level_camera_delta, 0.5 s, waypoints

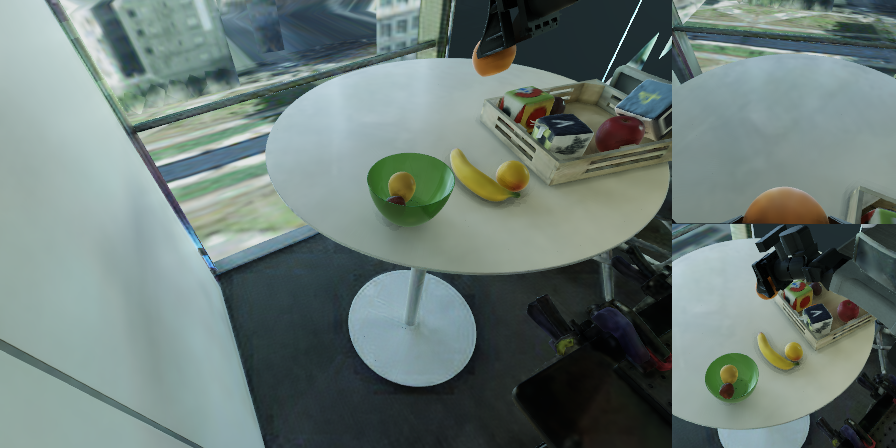R 266 229 633, -46 51 73, 84 -2 54, 65. Camera 457, -7 72 69, 100 9 0

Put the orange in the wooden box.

R687508614519539494496
